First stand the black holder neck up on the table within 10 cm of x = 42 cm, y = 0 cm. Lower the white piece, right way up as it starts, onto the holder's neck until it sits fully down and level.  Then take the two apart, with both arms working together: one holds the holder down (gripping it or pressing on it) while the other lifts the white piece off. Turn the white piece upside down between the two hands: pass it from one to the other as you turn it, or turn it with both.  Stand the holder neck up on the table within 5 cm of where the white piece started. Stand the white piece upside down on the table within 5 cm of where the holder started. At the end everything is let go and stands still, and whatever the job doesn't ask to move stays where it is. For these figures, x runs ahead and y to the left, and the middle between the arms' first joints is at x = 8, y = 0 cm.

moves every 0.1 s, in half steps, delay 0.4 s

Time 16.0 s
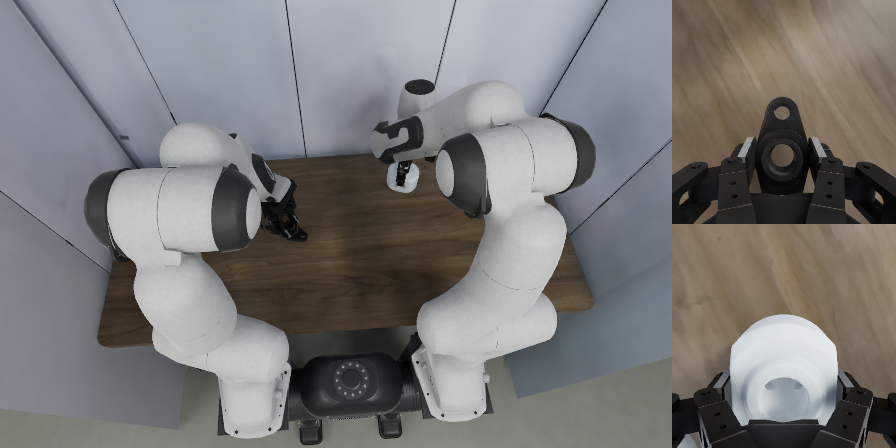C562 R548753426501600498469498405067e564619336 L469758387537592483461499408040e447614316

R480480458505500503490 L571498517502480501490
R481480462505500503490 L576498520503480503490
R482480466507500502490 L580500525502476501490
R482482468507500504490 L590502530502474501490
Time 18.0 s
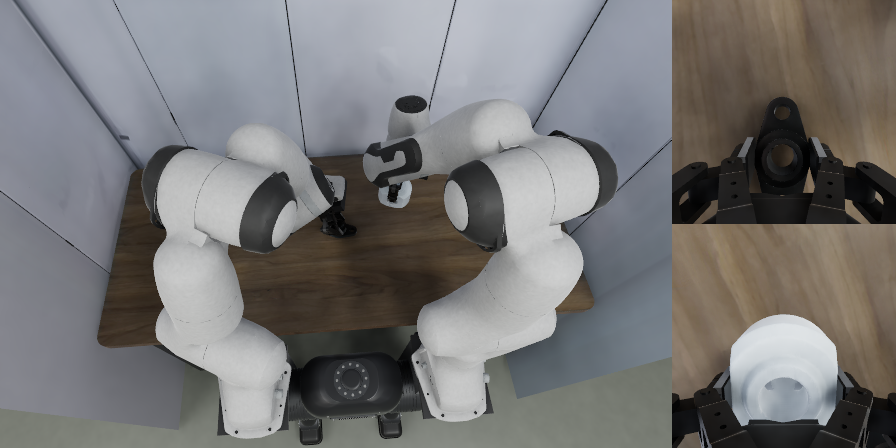C562 R541749412500600500470500405067e564614323 L501765392539592495490498401040e459619324

R501504504 L506524515
R501504504 L504520513
R501504504 L504516513
R501504504 L504514513
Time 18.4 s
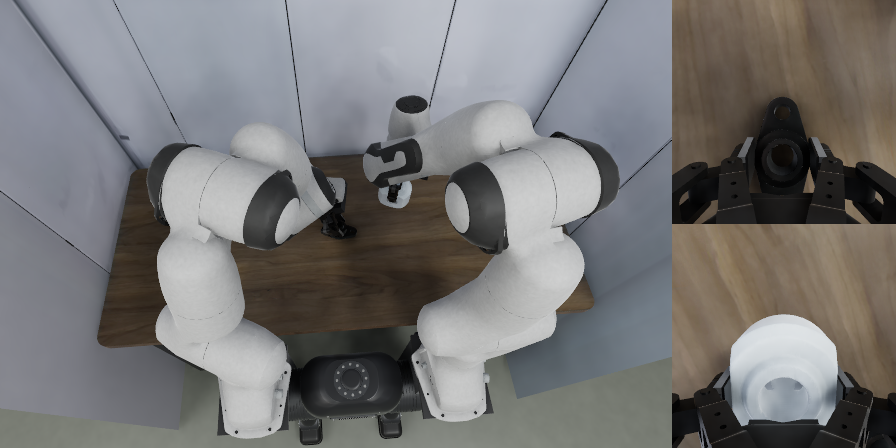C562 R541749411500600500470500405067e564614322 L501767392539592495490498401040e460620326

R501504504 L504514513
R501504504 L504514513
R501504502 L503514512
R499504502 L504512507
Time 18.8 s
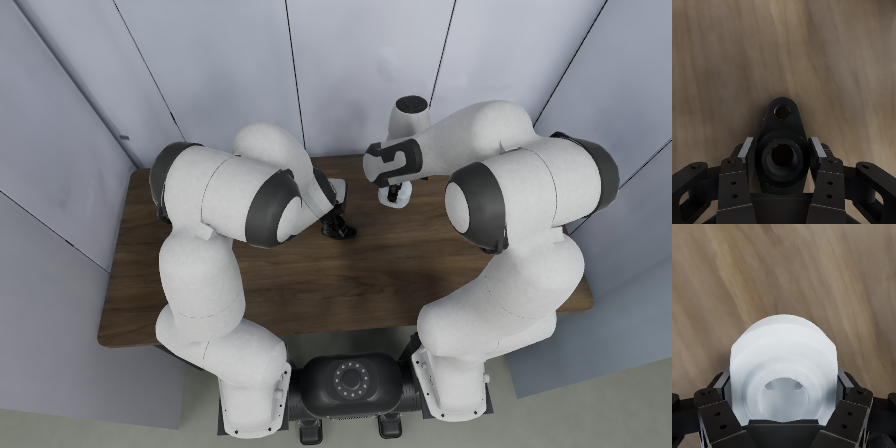C562 R541749411500600500470500405067e564614322 L501768392539592495490499401040e461620327

R499504502 L504508505
R499504502 L502502501
R499504502
R499502504 L499502496
